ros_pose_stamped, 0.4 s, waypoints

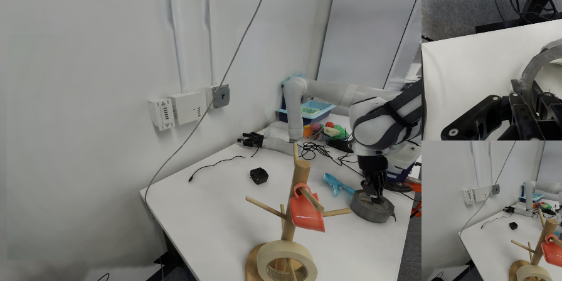R 434 -236 34, -37 5 -93, 15 99 0, 16. Camera 442 468 517, 71 -54 -45, -63 -77 -6
pose: {position: {x: 0.4340, y: -0.2363, z: 0.0337}, orientation: {x: -0.074, y: -0.979, z: -0.012, w: 0.190}}
gripper: {position: 0.0162}

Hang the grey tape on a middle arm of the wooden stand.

pose: {position: {x: 0.4334, y: -0.2373, z: 0.0623}, orientation: {x: -0.074, y: -0.979, z: -0.012, w: 0.191}}
gripper: {position: 0.0000}
